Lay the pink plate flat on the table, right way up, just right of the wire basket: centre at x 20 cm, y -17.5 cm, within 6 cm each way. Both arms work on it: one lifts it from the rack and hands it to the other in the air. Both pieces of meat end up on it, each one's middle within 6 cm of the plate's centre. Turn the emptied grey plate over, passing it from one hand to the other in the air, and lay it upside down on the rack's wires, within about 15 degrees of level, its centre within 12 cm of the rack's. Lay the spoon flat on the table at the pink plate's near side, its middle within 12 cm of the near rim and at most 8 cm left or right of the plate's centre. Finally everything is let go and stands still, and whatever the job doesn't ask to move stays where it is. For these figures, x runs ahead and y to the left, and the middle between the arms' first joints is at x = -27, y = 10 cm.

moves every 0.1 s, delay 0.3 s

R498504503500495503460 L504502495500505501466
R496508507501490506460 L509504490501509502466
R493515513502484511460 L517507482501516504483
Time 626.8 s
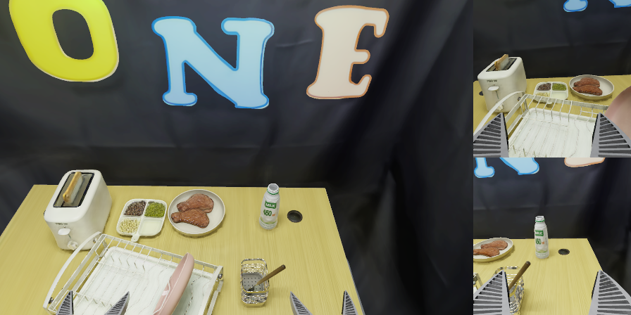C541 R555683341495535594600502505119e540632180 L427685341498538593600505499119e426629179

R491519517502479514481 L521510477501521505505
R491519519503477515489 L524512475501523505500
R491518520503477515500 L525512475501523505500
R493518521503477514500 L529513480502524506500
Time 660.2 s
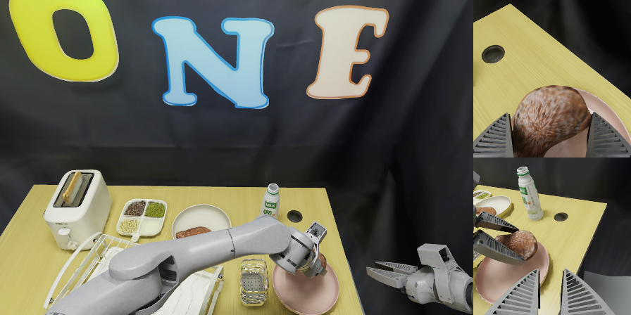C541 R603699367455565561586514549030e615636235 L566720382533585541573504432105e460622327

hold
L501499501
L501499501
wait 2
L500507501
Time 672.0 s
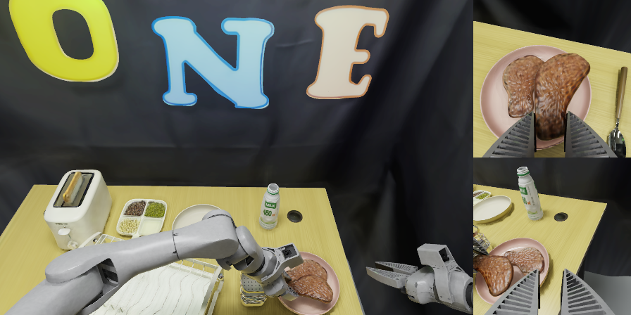C541 R603699367455565561586514549030e615636235 L549720361550585514526501403041e431628329

hold
hold
hold
hold
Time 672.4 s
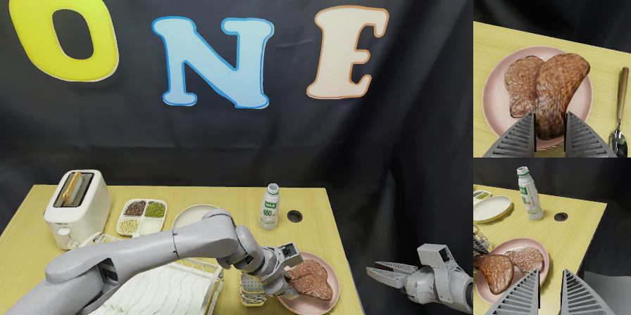C541 R603699367455565561586514549030e615636235 L549720361550585514526501403041e431628329

hold
L500508501
L500517502
L500525502
L501529501
L501524500
L501518499
L501511498
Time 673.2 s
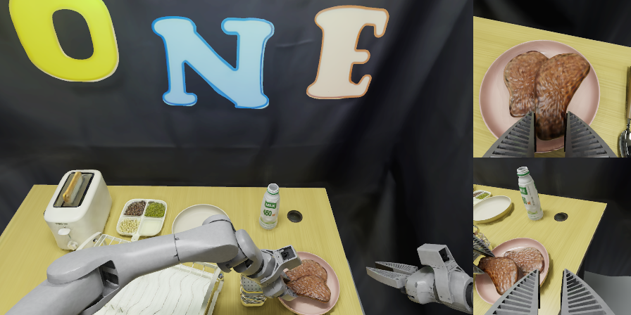C541 R603699367455565561586514549030e615636235 L549726363550585515526501403041e432629329

L501508497
L501505498
L500503498
L500502498
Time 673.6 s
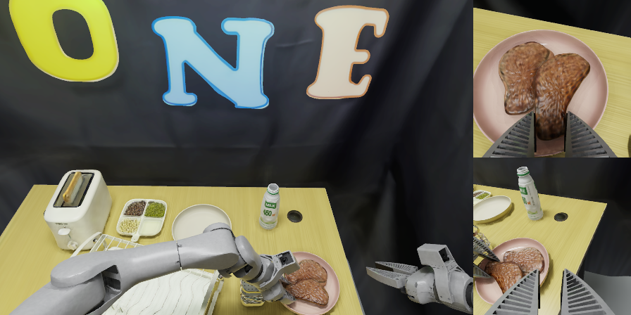C541 R603699367455565561586514549030e615636235 L549732363550585515526501404040e433631328

L500502498
L500502498
L500502498
L500502498
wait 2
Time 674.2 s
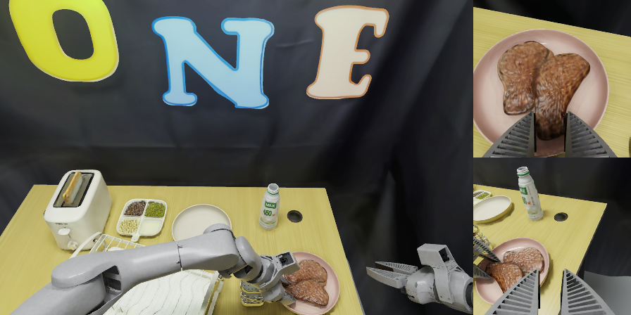C541 R603699367455565561586514549030e615636235 L550733363551585515526501403040e433631328

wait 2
R500500500500500500509 L500500500500500499525
R500500500500500500509 L500500500500500499525
R500500500500500500506 L499500500500500500517
hold
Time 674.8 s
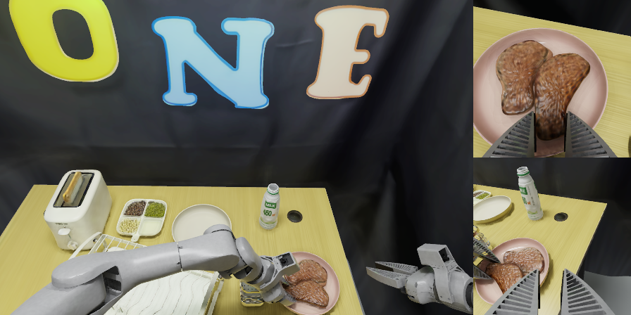C541 R603699367455565561586514549032e615636235 L550733363551585514526501403044e433631328

hold
hold
hold
L499491500
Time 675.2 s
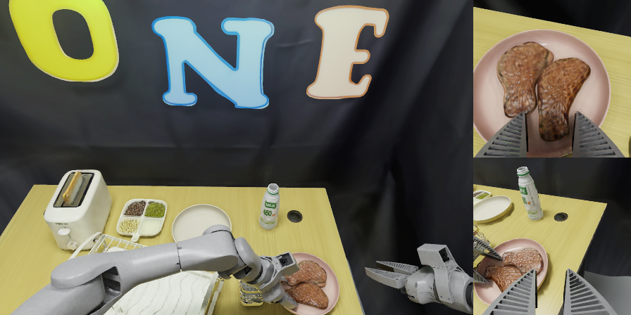C541 R603699367455565561586514549038e615636235 L550733363551585515526501403064e433631328

L499482500
R489501505499501500500 L497466502
R477502510498503500500 L495457502500499499500
R457504517497504501500 L489451505500496496500
R446505523496505500500 L482450506500493494500
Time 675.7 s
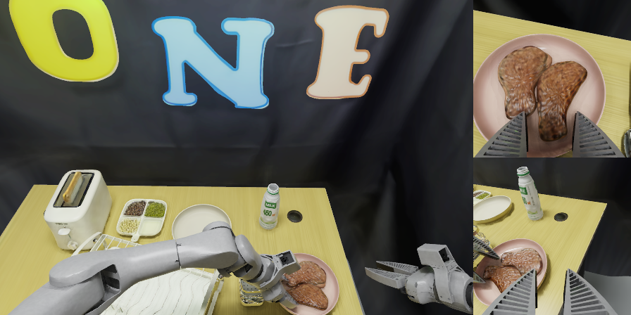C541 R602699367455565561586513549038e615637236 L549728362551585514526500403064e431630328

R441503526496506500500 L473452505498489492500
R442500528497506500500 L467452504497487490500e450500484
R443498529497506500500 L462460504497485488500e443498478
R444495531498506499500 L459460513498483487500
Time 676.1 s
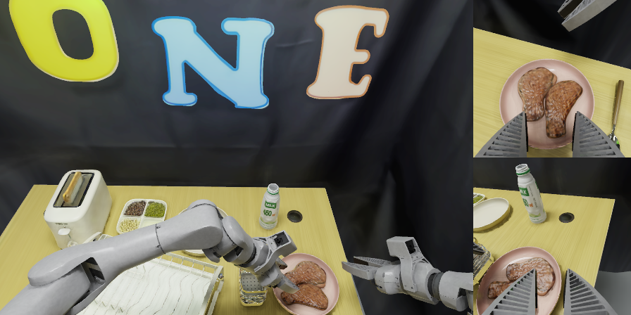C541 R586703374459568561590517541038e615639241 L545707364556581517533497405064e421628327

R446493534499506499500e487521550 L455474512496481486500
R447490537500506499500e478530553 L453484509495480484500
R443490540500506501500 L451491507495480484500
R444492542500506501500 L451493505494480484500
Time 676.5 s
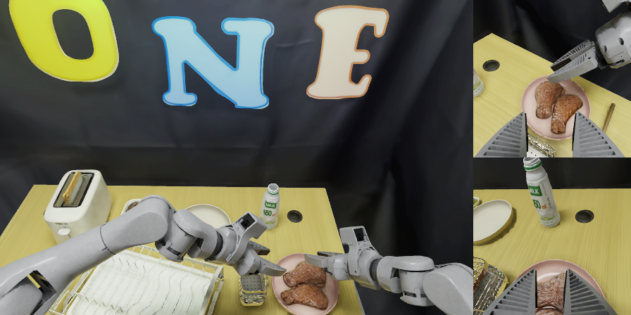C541 R562708382465573559593520531038e613643256 L532689366565571526550486414064e400629317

R446499542500506501500 L452493504494480483500
R446504542499505502500 L451494504494480483500
R446508540498505502500 L451495503494480484500
R447509540498506501500 L451495504494479484500e479479447
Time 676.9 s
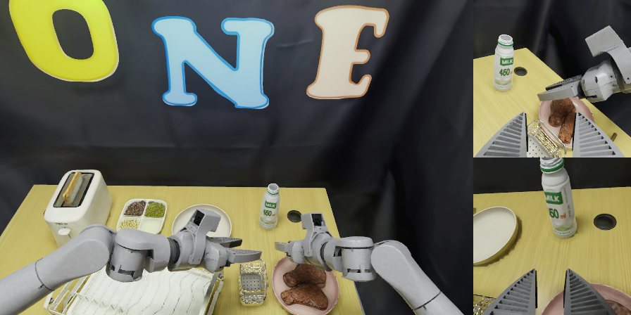C541 R541711394471575559596520521038e600655275 L514681370572556542565468432064e380630295

R446510540498506502500 L463499502495484488500e488488460
R446511539498506502500 L476509494494490492500
R459508530499504501500 L488506496496495496500
R470504521500503501500 L495504498e501511490
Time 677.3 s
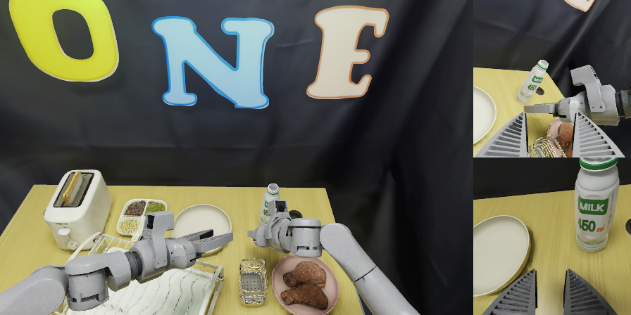C541 R521717408475578558597522513038e581662292 L496674374569542559571449452064e369622275

R486501511 Le501514492
R494500504 L500504498
L498501502
L498500503
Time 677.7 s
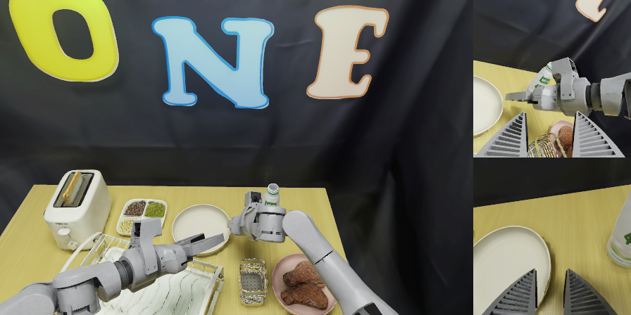C541 R507721418477578557597523507038e566662301 L492675373568540561571443459064e368621269

L498499502
hold
hold
hold
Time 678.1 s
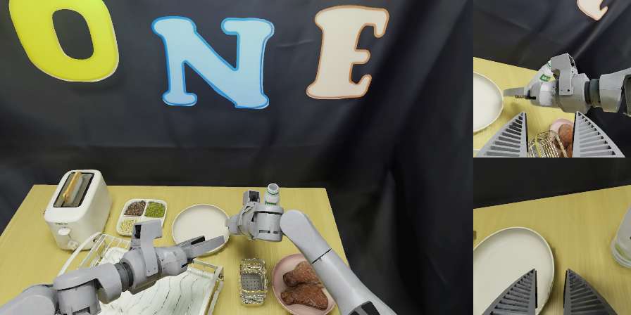C541 R506721418477578558597524507038e565662302 L492676373568541561571443459064e368623268

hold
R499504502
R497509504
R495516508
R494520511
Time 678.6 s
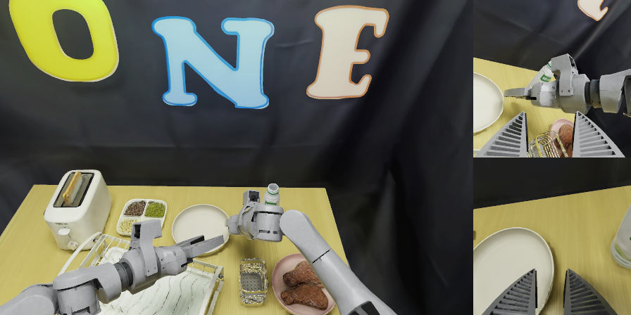C541 R506721419477578558597523507038e564662302 L491675373568541561571443459064e368623268

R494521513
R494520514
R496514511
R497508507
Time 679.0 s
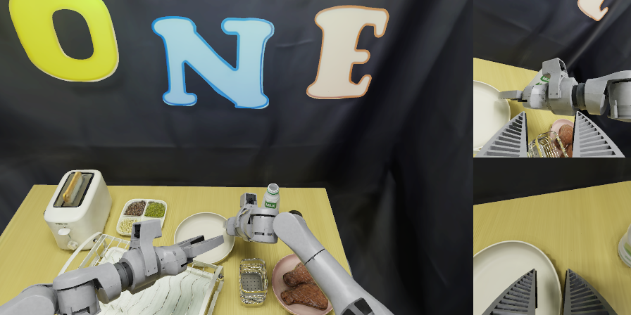C541 R505728422477578558597523507038e562662303 L491675373568541561571443459064e368623268

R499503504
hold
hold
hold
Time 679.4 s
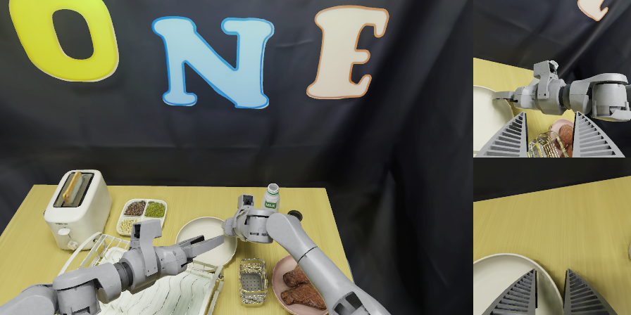C541 R503734426477578558597523507038e559661305 L491675373568541561571443459064e368623268

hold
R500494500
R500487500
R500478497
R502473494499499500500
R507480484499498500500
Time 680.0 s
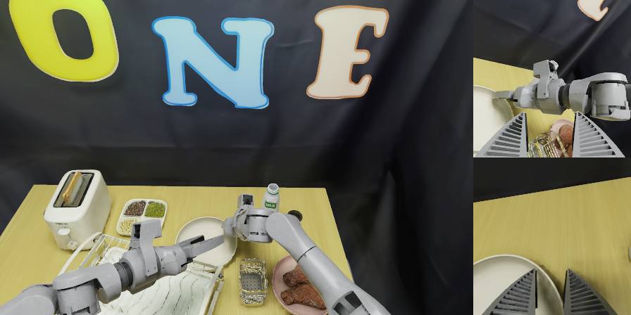C541 R503733426477578558597523507038e559661305 L491675373568541561571443459064e368623268

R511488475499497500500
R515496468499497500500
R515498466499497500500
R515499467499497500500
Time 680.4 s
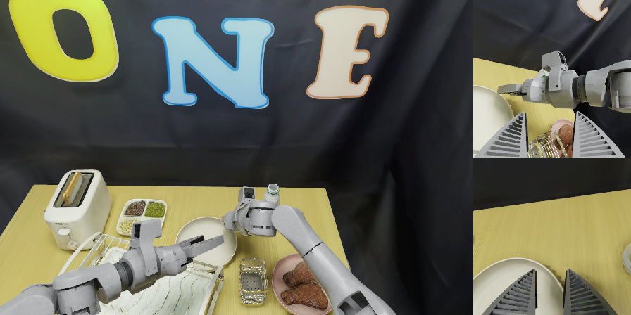C541 R504723423476578558597523509038e562661304 L491675373568541561571443459064e368623268

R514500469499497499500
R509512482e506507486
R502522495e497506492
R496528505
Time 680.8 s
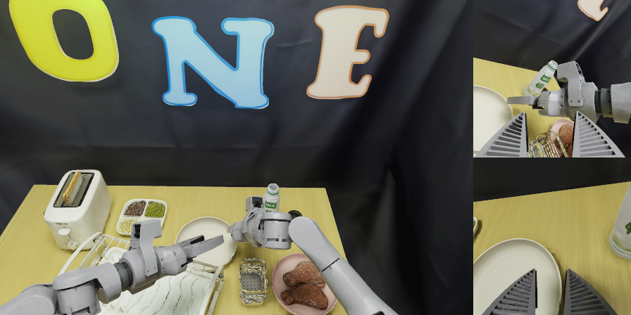C541 R508721411473578557596524513038e570664297 L491675373568541561571443459064e368623268

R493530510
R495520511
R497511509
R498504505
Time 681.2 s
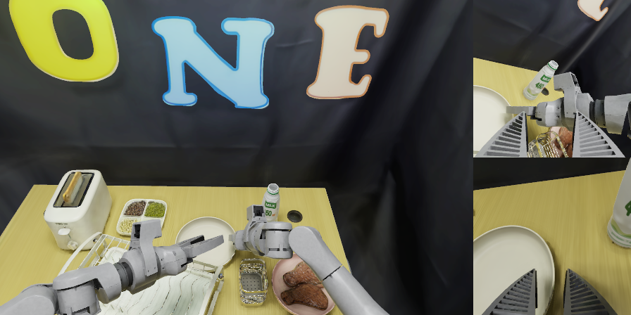C541 R509730410474579556596523514038e570666294 L491675373568541561571443459064e368623268

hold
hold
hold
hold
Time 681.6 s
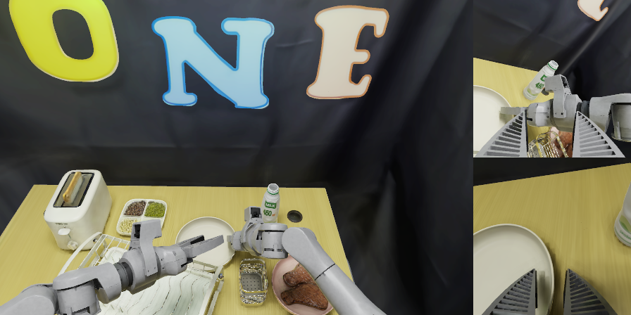C541 R508734413474579556596523513038e567666296 L491675373568541561571443459064e368623268

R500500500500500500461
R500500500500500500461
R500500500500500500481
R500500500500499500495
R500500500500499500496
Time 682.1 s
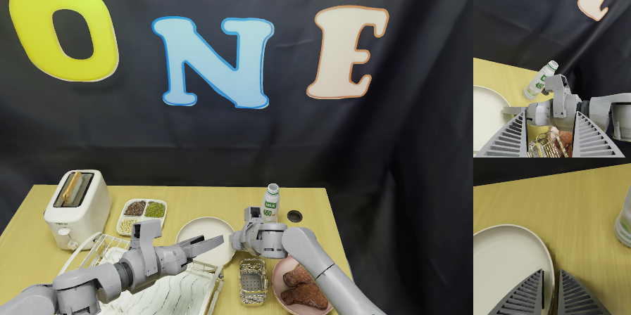C541 R508734413474579556596523513012e567665296 L491675373568541561571443459064e368623268

R501500500500500500496
R502501499
hold
hold
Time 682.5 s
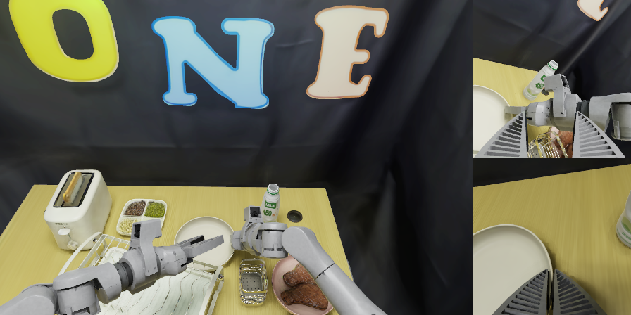C541 R507734413473579556596523514005e567665296 L491675373568541561571443459064e368623268

hold
hold
hold
hold
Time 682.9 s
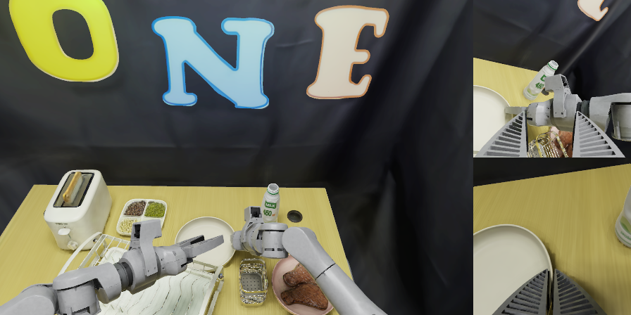C541 R508734413473579556596523514005e568665296 L491675373568541561571443459064e368623268

R502491503 L500500500500500500523
R505482506 L500500500500500500523
R509466511 L500500500500500500513
R512456513502500501496 Le503515494
R516452509507499505496 L500500500498499500500e504518494
R519454501510498508495 L501505497495498500500
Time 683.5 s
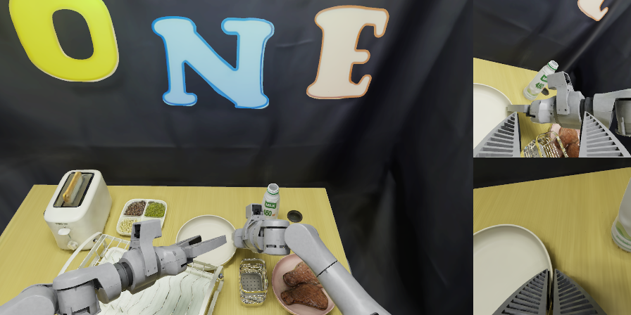C541 R509730414473579555596523513005e569664297 L491675373568541561571443459085e368624268

R526461488513498511495 L500500500493495500500
R529463482516498513495e547508438 L499498501492493501500
R539473476516498511495e546503429 L500495501492493501500
R540482471514498511495 L501494501492493500500
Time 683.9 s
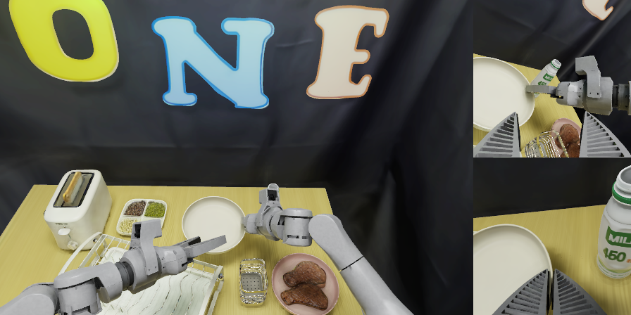C541 R516710417466570563594530518005e578663293 L491676373565544562573441464086e369627267

R545487470512498510495 L501492502492493500500e508516512
R549490470511498509495 L501492502491493500500
R538497475507499506495 L502491502494494500500
R527504481503500504495 L502490503497496500500
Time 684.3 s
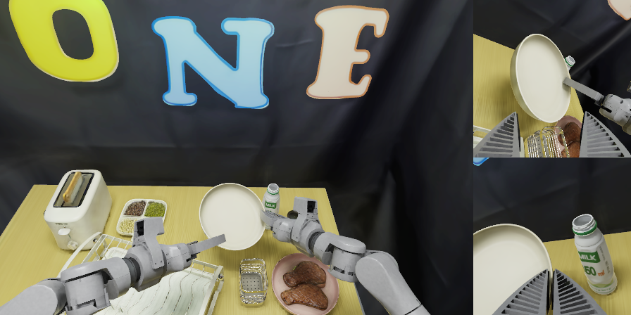C541 R531694411454545576587540529005e595662269 L490678373558553562577439481086e370631271

R513503491 L503493501e500496507
R506502497 L502494502e498493503
L500494502
R502498502 L502495500
